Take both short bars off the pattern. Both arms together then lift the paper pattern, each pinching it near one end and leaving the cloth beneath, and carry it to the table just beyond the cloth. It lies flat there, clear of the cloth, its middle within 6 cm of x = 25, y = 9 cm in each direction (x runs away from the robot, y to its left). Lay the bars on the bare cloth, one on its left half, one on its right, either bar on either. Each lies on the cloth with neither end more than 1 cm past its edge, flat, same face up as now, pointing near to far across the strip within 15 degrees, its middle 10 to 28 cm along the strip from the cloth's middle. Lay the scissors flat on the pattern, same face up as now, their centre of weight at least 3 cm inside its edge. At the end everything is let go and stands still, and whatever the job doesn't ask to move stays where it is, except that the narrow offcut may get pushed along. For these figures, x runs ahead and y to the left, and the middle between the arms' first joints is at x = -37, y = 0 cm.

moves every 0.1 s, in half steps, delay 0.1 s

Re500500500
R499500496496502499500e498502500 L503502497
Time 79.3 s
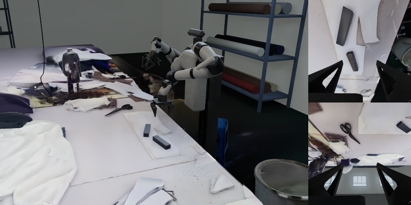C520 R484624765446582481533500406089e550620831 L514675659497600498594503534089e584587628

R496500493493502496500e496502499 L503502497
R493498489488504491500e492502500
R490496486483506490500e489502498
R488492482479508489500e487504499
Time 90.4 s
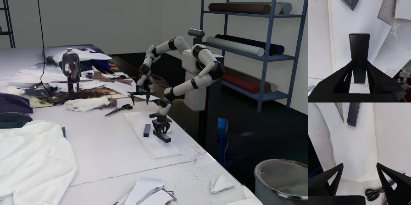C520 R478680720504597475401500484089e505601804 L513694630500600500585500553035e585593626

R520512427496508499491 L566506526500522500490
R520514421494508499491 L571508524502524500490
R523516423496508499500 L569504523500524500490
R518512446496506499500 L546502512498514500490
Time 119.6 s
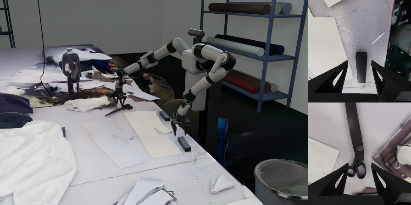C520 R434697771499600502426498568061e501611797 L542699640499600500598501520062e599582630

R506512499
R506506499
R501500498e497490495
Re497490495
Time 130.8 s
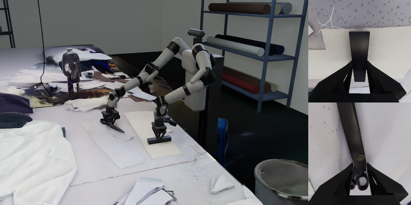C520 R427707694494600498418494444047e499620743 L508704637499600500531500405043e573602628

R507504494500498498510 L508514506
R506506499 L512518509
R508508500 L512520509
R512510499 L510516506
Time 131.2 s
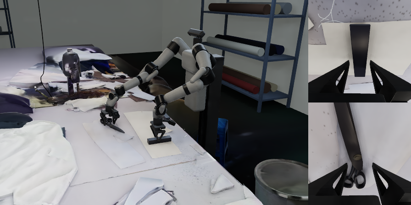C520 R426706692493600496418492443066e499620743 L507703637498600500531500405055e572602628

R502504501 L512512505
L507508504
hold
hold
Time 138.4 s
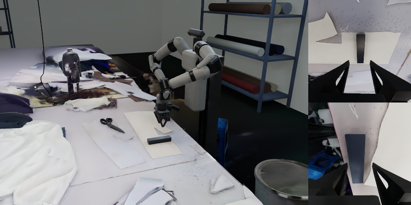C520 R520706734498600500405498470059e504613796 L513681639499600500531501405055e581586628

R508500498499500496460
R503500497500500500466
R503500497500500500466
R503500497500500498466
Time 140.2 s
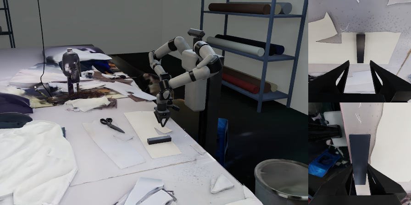C520 R522695734501600501405501470034e504607798 L513681639499600500531501405055e581586628

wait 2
R489500496500486500490
R477500491500472500490
R464500488499464502490
R455498484497462505490
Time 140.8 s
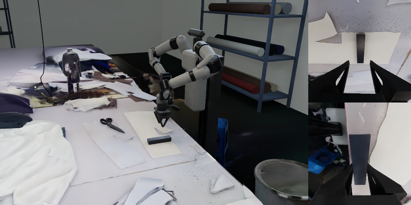C520 R520696734502600501409502459034e503600795 L513681639499600500531501405055e581586628

R456498488499462504490
R458500489501462504490
R458500489501460504490
R458500489500460502490
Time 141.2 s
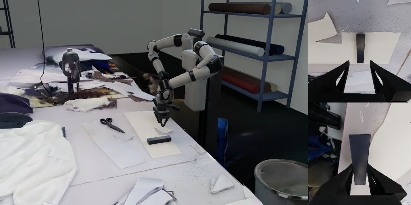C520 R514695731501600500424501436034e502588790 L513681639499600500531501405055e581586628

R458500489500462502490
R456502490501462504490
R457502492503462503490
R457502494503462503490
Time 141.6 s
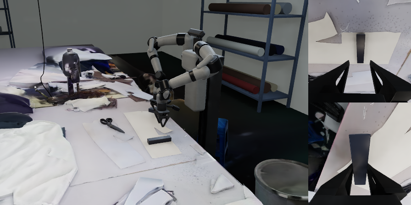C520 R508695728501600500444500417034e503580786 L513681639499600500531501405055e581586628

R457500494501460504490
R455502494500462502490
R456502496502462501490
R455500494503462503490
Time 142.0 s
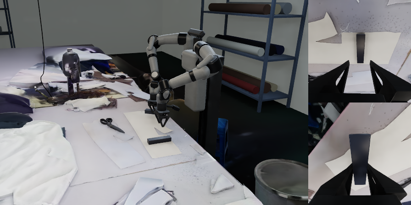C520 R502696726502600499469500405034e503577783 L513681639499600500531501405055e581586628

R457500494503462503490e497504497
R455500494501462504490e496508499
R455502492500464502490
R454504496502464501490
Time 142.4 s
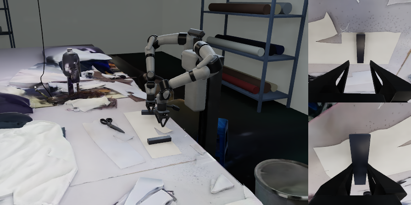C520 R496696724501600500498500400034e502577781 L513681639499600500531501405055e581586628

R455506490501462504490
R459506483499462502490
R469520489499472502490
R474528496500484502490
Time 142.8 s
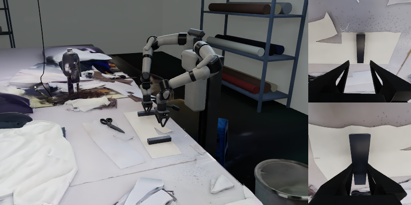C520 R489697723500600501523501403034e501579777 L513681639499600500531501405055e581586628

R484528500500490500490
R485522499500492500490
R483516498
R484512500
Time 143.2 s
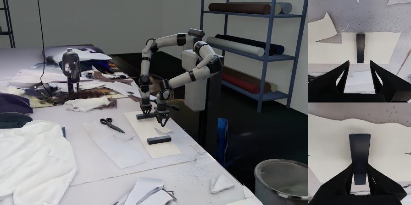C520 R488702722501600501531501405034e499583774 L513681639499600500531501405055e581586628

R488510501
R488510501
R486512501
R486512501
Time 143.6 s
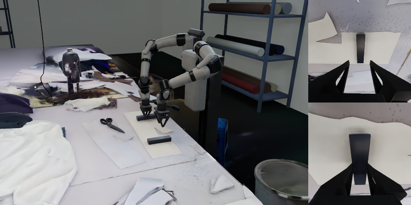C520 R488704722501600501531500405034e499584773 L513681639499600500531501405055e581586628

R486510501
R486506501500500502522
R486504503500500502522
R489504505500500502520
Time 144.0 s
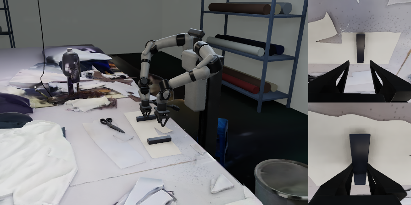C520 R487705721501600500531500405035e499585773 L513681639499600500531501405055e581586628

R493508512
R493508512
R496506509
R499504506
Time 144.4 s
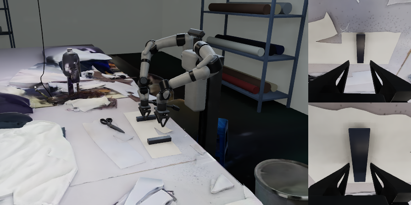C520 R485705721499600500531500405054e499585773 L513681639499600500531501405055e581586628

R501504506
R501504504
hold
hold
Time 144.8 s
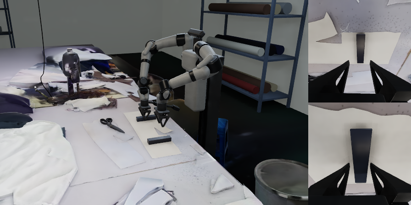C520 R485705721499600500531500405054e499585773 L513681639499600500531501405055e581586628

hold
R500482500
R500466502
R502436500
R504416501
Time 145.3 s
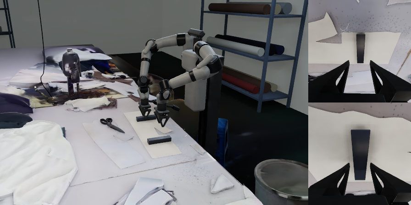C520 R486702721500600500532500405055e500582774 L513681639499600500531501405055e581586628

R512408505
R516410507
R516432507
R512452507
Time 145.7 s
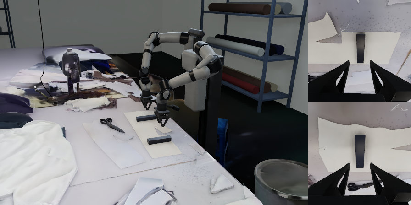C520 R489686722500600500532500405055e504571778 L513681639499600500531501405055e581586628

R509476504
R508490500
R502496500
R502496500
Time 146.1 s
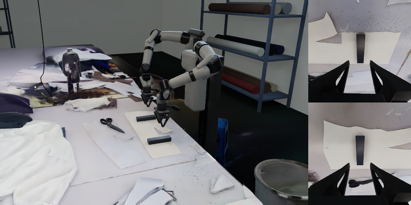C520 R490681723499600500532500405055e507567780 L513681639499600500531501405055e581586628

R502496500
R504498501
hold
hold
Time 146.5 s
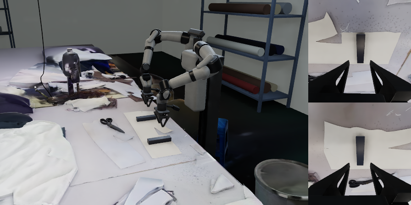C520 R490681723500600500532500405055e507567780 L513681639499600500531501405055e581586628

hold
hold
hold
hold
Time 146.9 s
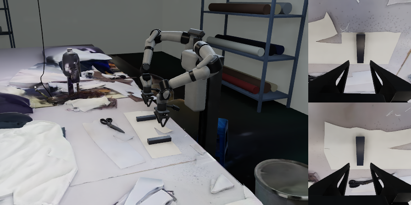C520 R490681723500600500532500405055e507567780 L513681639499600500531501405055e581586628

hold
hold
hold
hold
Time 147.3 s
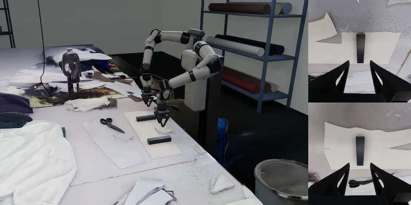C520 R491681723500600500532500405055e507567780 L513681639499600500531501405055e581586628

hold
hold
hold
hold
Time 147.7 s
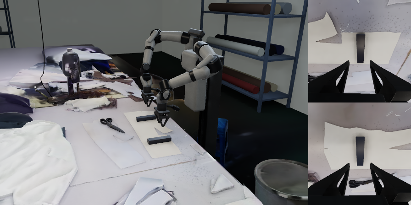C520 R491681723500600500532500405055e507567780 L513681639499600500531501405055e581586628

done
